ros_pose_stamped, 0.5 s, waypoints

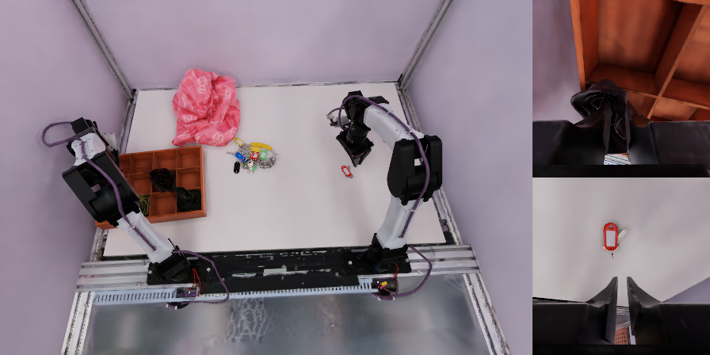R 327 -281 78, 2 -6 -100, 44 -89 6, 15. L 301 546 55, 14 22 -97, 24 -96 -18, 18. Camera -177 47 947, 47 -2 -89, -5 -100 0
right_pose: {position: {x: 0.3271, y: -0.2811, z: 0.0781}, orientation: {x: 0.973, y: 0.228, z: 0.004, w: 0.030}}
right_gripper: {position: 0.0149}
left_pose: {position: {x: 0.3010, y: 0.5456, z: 0.0550}, orientation: {x: -0.985, y: -0.111, z: -0.085, w: 0.100}}
left_gripper: {position: 0.0178}

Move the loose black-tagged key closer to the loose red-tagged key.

right_pose: {position: {x: 0.4546, y: -0.3976, z: 0.0649}, orientation: {x: 0.992, y: -0.044, z: 0.109, w: -0.040}}
left_pose: {position: {x: 0.3008, y: 0.5456, z: 0.0551}, orientation: {x: -0.985, y: -0.110, z: -0.085, w: 0.100}}
left_gripper: {position: 0.0000}
